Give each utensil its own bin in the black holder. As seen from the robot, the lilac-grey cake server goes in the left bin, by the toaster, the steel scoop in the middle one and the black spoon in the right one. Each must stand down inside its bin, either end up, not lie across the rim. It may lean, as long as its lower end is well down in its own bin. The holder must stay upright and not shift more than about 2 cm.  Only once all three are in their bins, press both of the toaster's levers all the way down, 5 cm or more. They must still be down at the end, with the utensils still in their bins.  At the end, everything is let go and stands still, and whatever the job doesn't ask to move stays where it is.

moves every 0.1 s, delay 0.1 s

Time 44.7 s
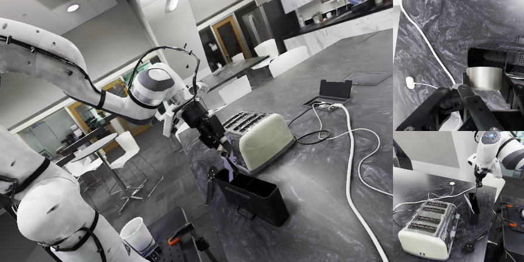C518 R488571390527584452451555568040e391451358

R501502504
R501503502
R502503500
R501501499
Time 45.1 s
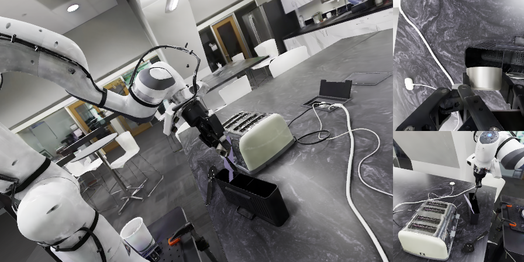C518 R488571392525584452452554569040e392451359

hold
R501499498
R500499498
hold
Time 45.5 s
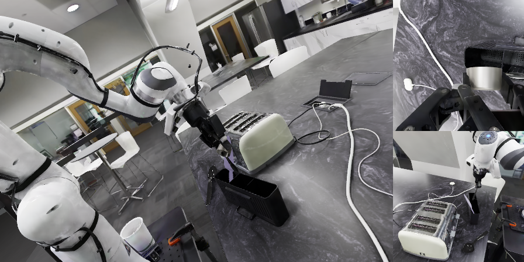C518 R488571391525584451451554568040e392452360

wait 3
R499503500
R499507500
R500519500
R500530501
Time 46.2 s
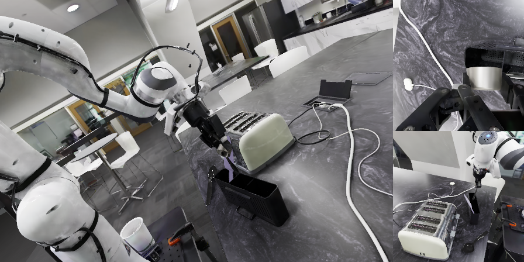C518 R488572391525584451451554568040e393452360

R500543502
R502551502
R502542502
R503541502
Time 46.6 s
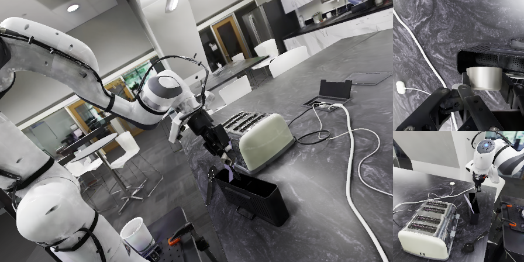C518 R487581391523584451450554568040e398453363

R503536503
R504530503500500497490
R503528503500500497490
R504525504500500497490
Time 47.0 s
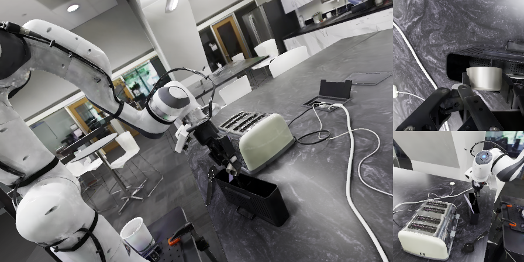C518 R487590391523584450450554568040e404454367

R504523504501500497490
R505519504501500497490
R505516504501500497490
R505515504501500497490
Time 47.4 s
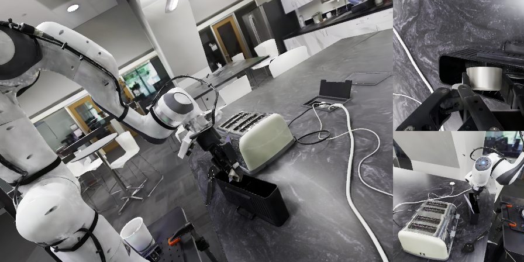C518 R487595391523583450450554567040e408456369

R505515504501500497490
R505514504
R505514504
R505513504
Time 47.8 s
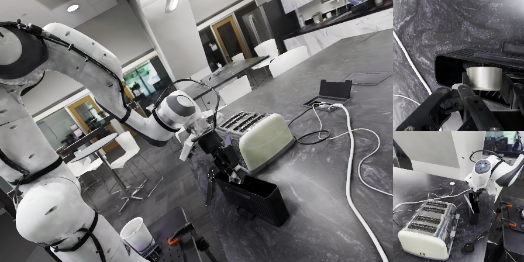C518 R487598392524583450450555567040e410456371

R505511503
R505509503
R504507502
R504506502
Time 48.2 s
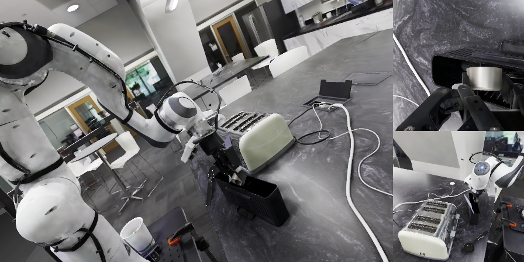C518 R487600392524583450450555567040e411457371

R504505502
R504505502
R503505501
R502504500
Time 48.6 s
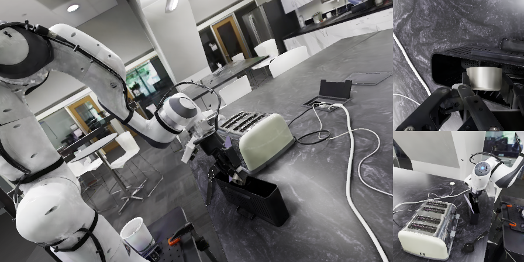C518 R487600393525583450451555567040e412457372

R501502500
hold
hold
hold
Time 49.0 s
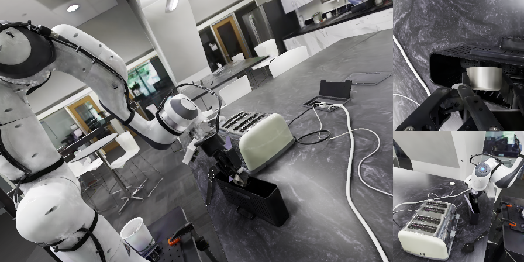C518 R488601392525583451451555568040e412458372

R500498501500500500516
R500498501500500500516
R499498501500500500516
R499499500500500500510
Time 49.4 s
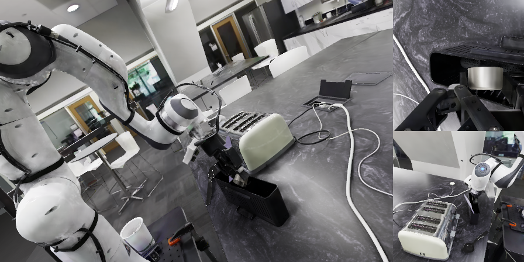C518 R488601393526583451451555568051e412458372

hold
hold
hold
hold
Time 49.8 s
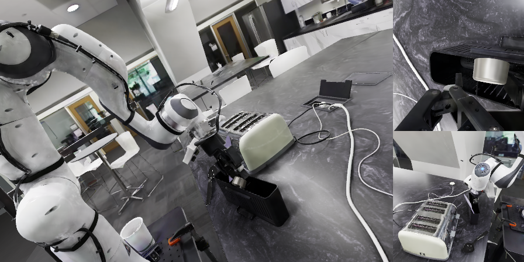C518 R488601393526583451451555568057e412458372

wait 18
R499497502
R498494504
R496488509500499501500
R493482513
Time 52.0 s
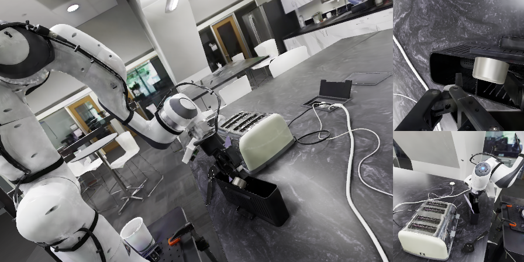C518 R488600393525584451452555569057e411457372

R488474521500495504500
R484469529501493505500
R481469535502490507500
R480471538502489508500
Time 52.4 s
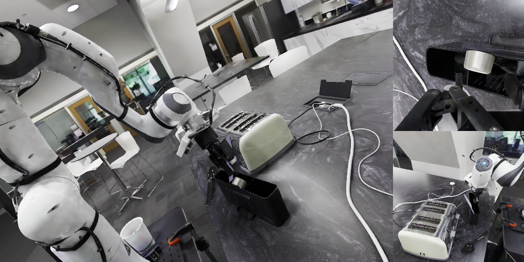C518 R484594400524585454448552568057e407455370

R482477534502489508500
R482482536502489509500
R482486538502488509500
R482488541502487510500
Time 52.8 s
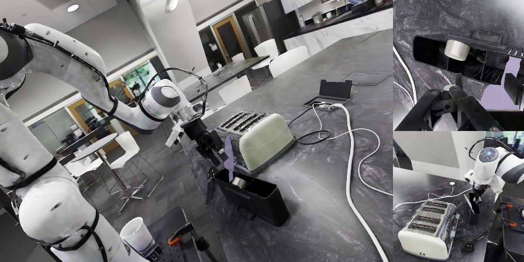C518 R477588411522589460438544565057e400454368

R481492543502487510500
R481495545502487510500
R481498544502487510500
R481502545502487511500
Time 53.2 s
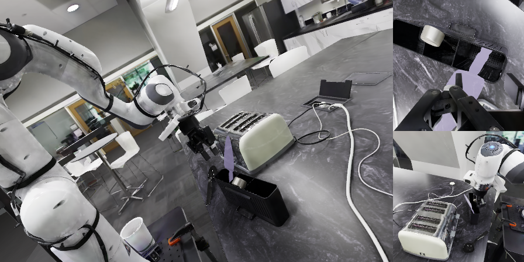C518 R471585423518592466427536559057e398453369

R481507546502486511500
R482510547502487511500
R483518547502487512500
R484524547503486512500
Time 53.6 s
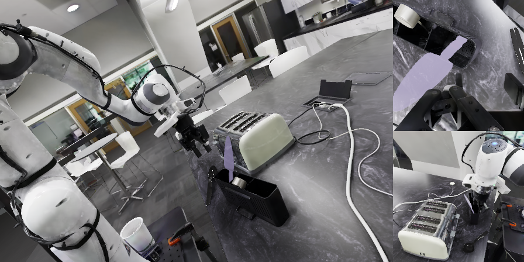C518 R463585434514595472418526550057e399454372

R486527545503487512500
R488534543504487511500
R490537542504487511500
R491539539504488510500
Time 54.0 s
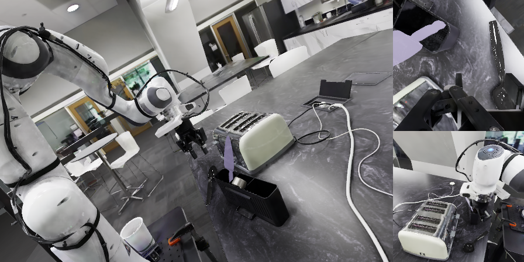C518 R457591445507597476410516540057e403456377

R495532531503491508500
R496529528503492508500
R497526525503493507500
R498523523503493506500
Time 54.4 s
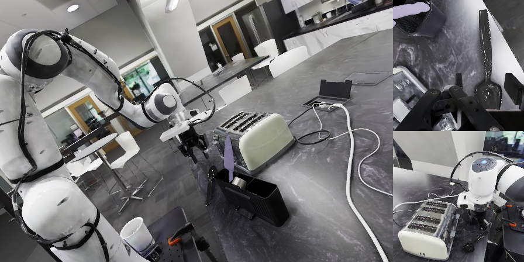C518 R454599451502598479406509533057e409460383

R499522521503494505500
R499520519503495505500
R500517518503496504500
R500516517503496504500
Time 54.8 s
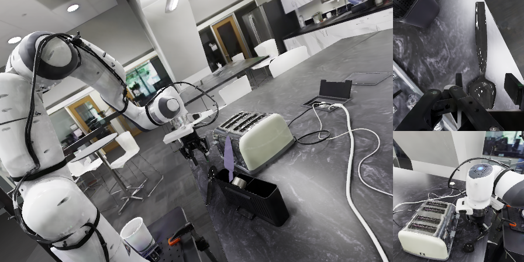C518 R453603454499598480404505528057e411462385

R500515516503496504500
R500515516502496504500
R500515515502496504500
R501513514502497503500
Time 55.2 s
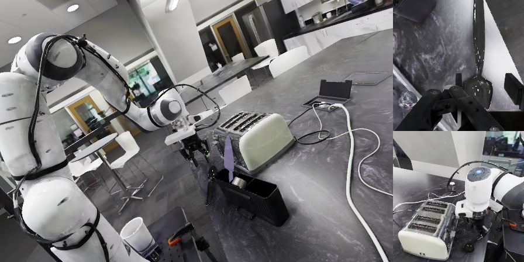C518 R452606455498598481403503526057e413463387

R502511513502498503500
R503509512502499502500
R503507511502499502500
R503507510
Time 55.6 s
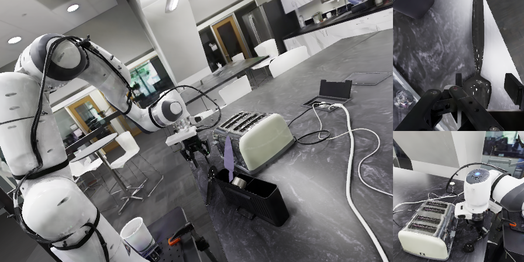C518 R452607456497598481403502525057e414464388

R502507510
R502507509
R502505506
R501503503
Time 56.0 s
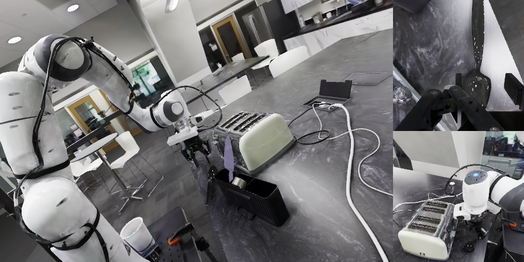C518 R452608458496598483403500524057e415465389

hold
hold
R499498499
R499498499
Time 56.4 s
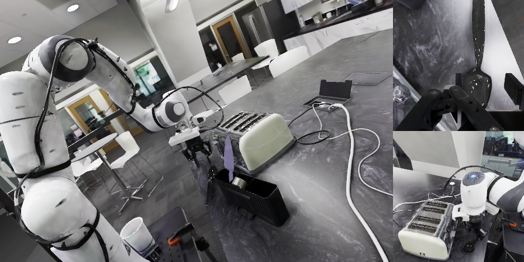C518 R453609459495598483403499524057e417466389

R500498499
R500498498
R500498498
R500498498
R500498498
R500498498
R500498498
R500498498
R500499498
R499499498
R499500498
R499500498
R499500498
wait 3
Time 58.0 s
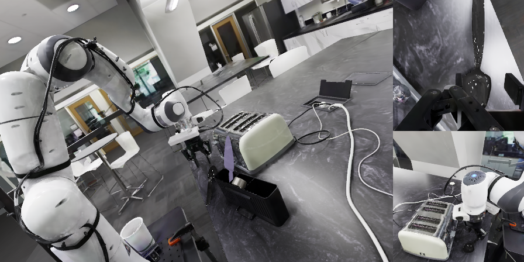C518 R452609459496598483403500524057e416465389

hold
R500504500
R499509499
R497519498
R496528498
R495538499
R496543500
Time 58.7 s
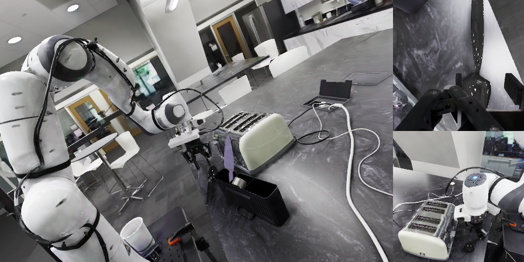C518 R451612457495598483403499524057e417466390

R498537502
R500534502
R502529503
R503526503
